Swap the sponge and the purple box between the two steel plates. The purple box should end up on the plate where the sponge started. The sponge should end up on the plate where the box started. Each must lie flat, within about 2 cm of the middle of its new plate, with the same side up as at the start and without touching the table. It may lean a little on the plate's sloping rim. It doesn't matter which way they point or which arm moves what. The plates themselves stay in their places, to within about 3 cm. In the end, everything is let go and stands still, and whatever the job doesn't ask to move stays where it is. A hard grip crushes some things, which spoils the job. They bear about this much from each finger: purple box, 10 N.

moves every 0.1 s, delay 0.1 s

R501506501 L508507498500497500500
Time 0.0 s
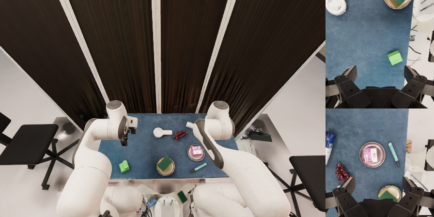C551 R568714359499600500502500400085e570629241 L443713359500600501503501400085e445629240

R501512502 L517513496500495500500
R502519504 L525520494500494500500
R502522506 L526521493500493500500
R503522506501499499500 L526521493500492499500
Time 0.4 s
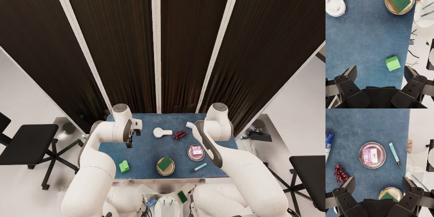C551 R568722360499600500502500400085e569628244 L453721356500600500513500401085e445629240

R502522505 L527521494500492499500
R502522505 L526521494500492500500
R502522505 L526521494500492500500
R503522506500499500500 L527521494500492500500
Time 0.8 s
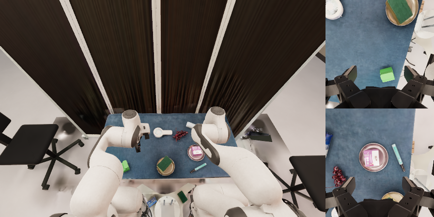C551 R569730362500600500503500400085e569626249 L462728354500600500523500403085e446628241

R503522505 L527521494500491500500
R503522505 L527522495500491500500
R502522505500499499500 L526521494501491500500
R502522505 L526521494500491500500
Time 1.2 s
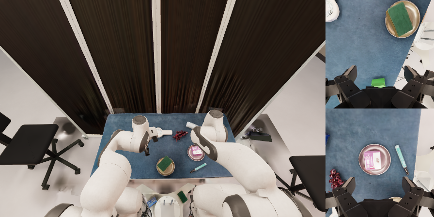C551 R569739363500600500504500400085e569624256 L473737351500600500536500407085e448627245

R502522506 L527521493500491500500
R502523506500499500500 L527522495500491500500
R503523505 L526522494500491500500
R503522505 L526521493500491500500
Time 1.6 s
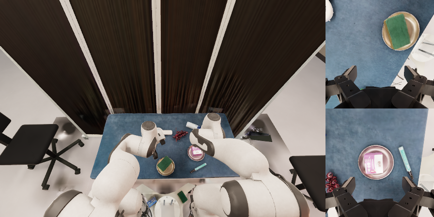C551 R570749365500600500505500400085e569622266 L485747348500600500550500413085e450624252

R502521505 L527521494500491500500
R502520505501499500500 L527521494501491500500
R502519504 L526521495500492499500
R502511502 L516512497500496499500
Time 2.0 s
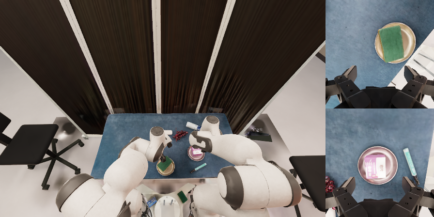C551 R571757367500600500506500400085e569621274 L496755346500600500560500420085e453623260

R501508502 L514510498500496500500
R501507503500499500500 L514510497500494500500
R501509503 L516513496500495500500
R501509503 L511511498500496500500
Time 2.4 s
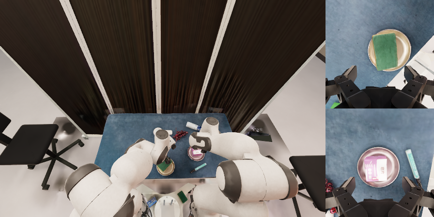C551 R571760367500600500506500400085e569621278 L501759344500600500565500424085e455622266

R500506502 L508507500500496501500
R500506501 L508506499500496500500
R500505502 L507505499500497500500
R500503501 L503504500
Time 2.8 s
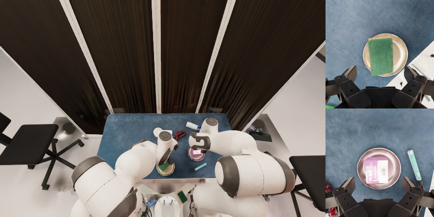C551 R571762368500600500506500400085e569621281 L504761344500600500569500427085e456622270

R501503501 L504504499500498500500
R501504501 L505504500500497500500
R500505502 L506505499500497500500
R500505502500499500500 L505504500500497500500
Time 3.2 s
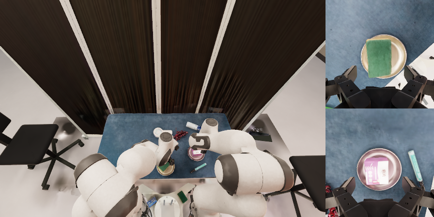C551 R572763368500600500506500400085e569621282 L505763343500600500571500430085e457622272

R500502502 L503502500
hold
hold
hold
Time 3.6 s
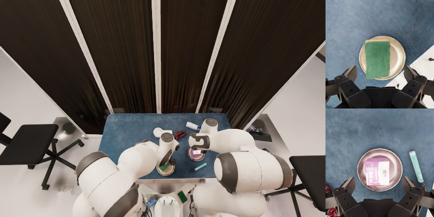C551 R572764368500600500507500400085e569622287 L506763343500600500572500431085e457622276

hold
R498510500 L498510500
R496520501 L496519501
R495529502500499500500 L494529501500499500500
R495530502 L495530502
R497517502 L498518501
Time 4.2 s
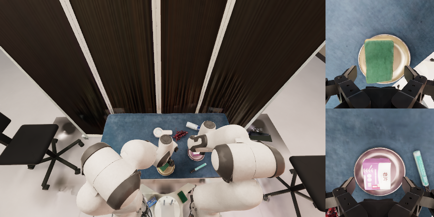C551 R570774368500600500508500400085e569623294 L504773343500600500573500431085e457623285

R498514502 L499515501
R499513501500499500500 L499514501501499501500
R499517500 L500517500
R499515501 L499514501
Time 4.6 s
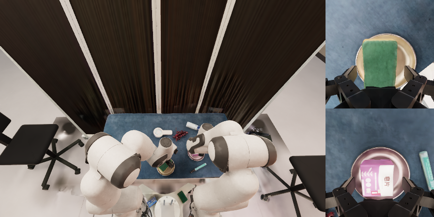C551 R570780368500600500509500400085e568625302 L504780343500600500573500432085e456625296

R499509502 L499509502
R499508501 L501508499
R499507501 L501508500
R499507501 L499507501
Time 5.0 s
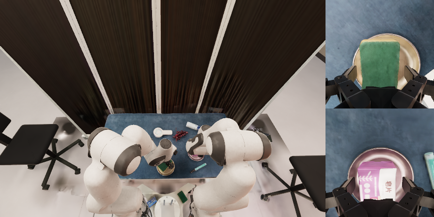C551 R570783369500600500509500400085e568627308 L504783343500600500573500432085e455627304

R499507500 L499507501
R499507500 L500508500
R499505501 L500505501
R500501501500500501473 L500502501500500500477
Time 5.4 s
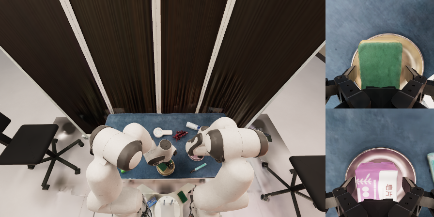C551 R570786369500600500509500400085e568628310 L504786344500600500573500432085e456629307

R500500501500500501473 L500499500500500500477
R500499500500500500477 L499499500500500500481
R499499500500500500486 L499499500500500500490
hold
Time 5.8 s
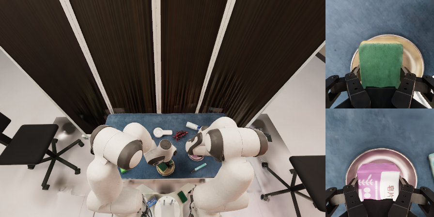C551 R570786369500600500509500400058e568628311 L504785344500600500573500432062e456629308

hold
hold
hold
hold
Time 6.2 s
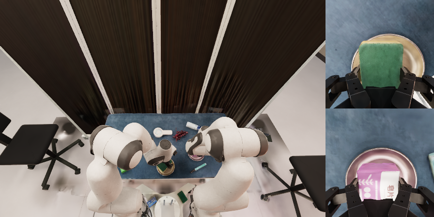C551 R570786369500600500509500400058e568627308 L504785344500600500573500432062e456628304

R500488500 L500489500
R500477500 L500478500
R500460499 L498461500
R500454498 L499453498
R500460498 L501457497e512491420
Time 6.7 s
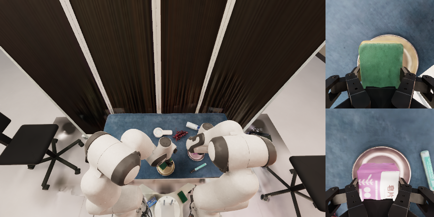C551 R569772369499600500509500400058e569624297 L503774344499600501574501432062e456624289

R500470499 L502460497e506496433
R501488499 L503479497
R501497500
L499505502
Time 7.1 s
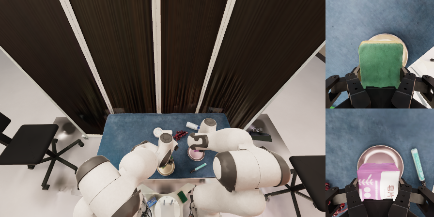C551 R569764369499600500509500400058e569621285 L504764343500600500573500432062e459623270

L500501502
hold
hold
hold
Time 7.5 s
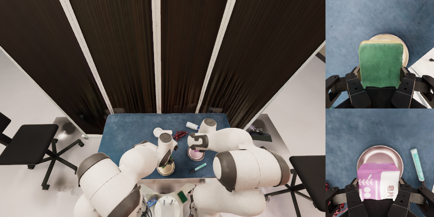C551 R570764369500600500509500400058e569621285 L504764344500600500573500432062e459622272

hold
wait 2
L501500511
L502500522
R490500496501500499500 L503500534
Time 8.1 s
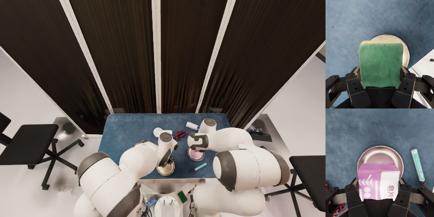C551 R569765369500600500509500400058e568621285 L504764350500600500573500432062e458623278

R480500491 L503501535
R470500486 L504501534
R469498485 L504501533
R469498486 L504500534
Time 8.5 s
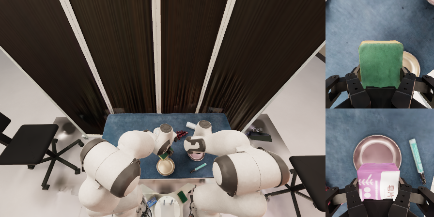C551 R558765364501600501509501400058e567621282 L505764364500600500573500432062e455624293

R468499485 L503500535
R469500485 L503500535
R469499485 L503501534
R469499486 L504500534
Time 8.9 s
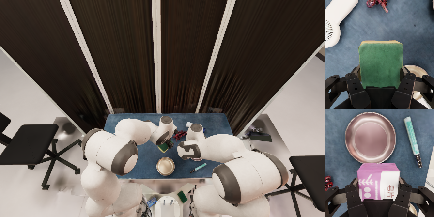C551 R544765358501600501509501400058e565621278 L506764379500600500573500432062e451628306

R469499485 L504500534
R469499485 L504500531
R469499485 L503500527
R469499485 L503500521
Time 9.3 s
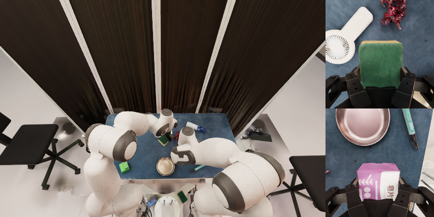C551 R531765352501600501509501400058e564621276 L506764391500600500573500432062e449632315

R469499485 L504500518
R469500486 L503500514
R469501486 L502500511
R470507486 L501500509
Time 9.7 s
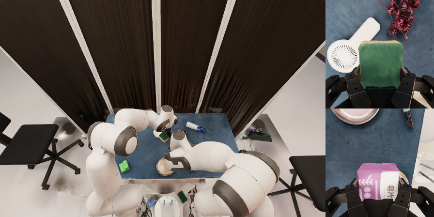C551 R518765346501600501509501400058e561621277 L507764397500600500574500432062e448635320

R471510487 L502500509
R475518489 L503500509
R479523492 L502500509
R490516497 L502500506
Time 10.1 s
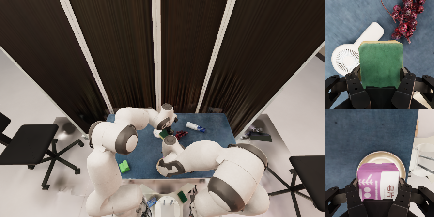C551 R509771341501600501509501400058e557622283 L507764400500600500574500432062e448636321

R496516500 L501500502
R499516500
R496520498
R498517500
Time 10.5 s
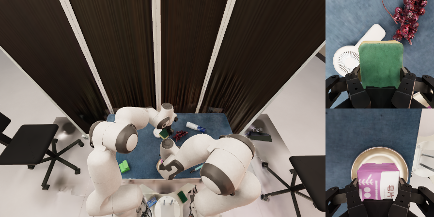C551 R507779340500600500509500400058e554624293 L507764401500600500574500432062e448637322

R500510503
R501509500
R500508500
R500505500
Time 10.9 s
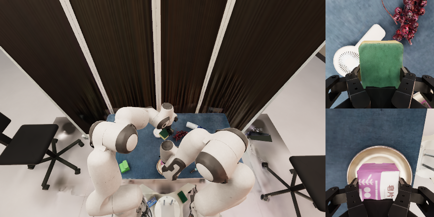C551 R507783341501600501509501400058e552626300 L507764401500600500573500432062e448636322

R500504501
R500505500
R500507500
R500507501
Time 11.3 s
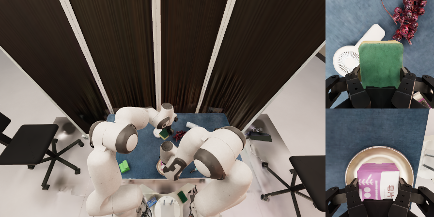C551 R507785341501600501509501400058e551627304 L507764400500600500573500432062e448636322

R500504501
hold
hold
hold
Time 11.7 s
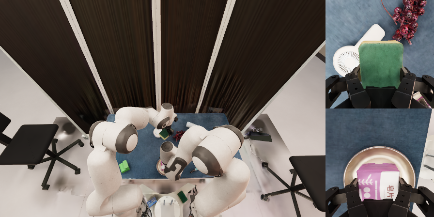C551 R507786341501600501509501400058e551628305 L507764400500600500573500432062e448636322

R500499500500500500527
R500499500500500500527
R500499500500500500524
R500498500500500500515
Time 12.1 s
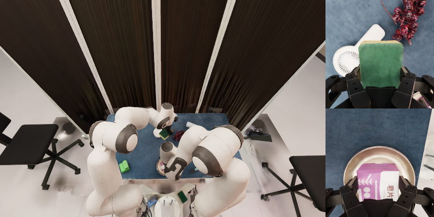C551 R507786341501600501509501400082e552627303 L507764400500600500573500432062e448636322

R501487500500500500506
R501475500
R504465499
R504464498
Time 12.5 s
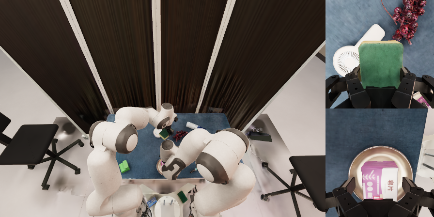C551 R507776341501600501509501400085e555624291 L507764400500600500573500432062e448636322

R504467498
R514474501
R524480502
R534490503
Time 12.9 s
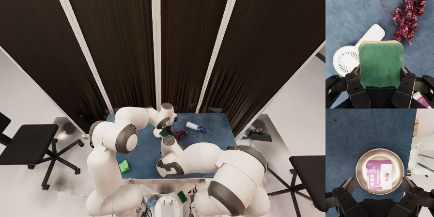C551 R514765342501600501509501400085e559622275 L507764400500600500573500432062e448636322

R534496503
R534500503
R535500505
R535499504
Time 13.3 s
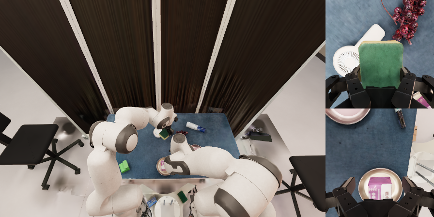C551 R527765344501600501509501400085e563622270 L507764400500600500573500432062e448636322

R534500503
R534499504
R535500505
R535500504
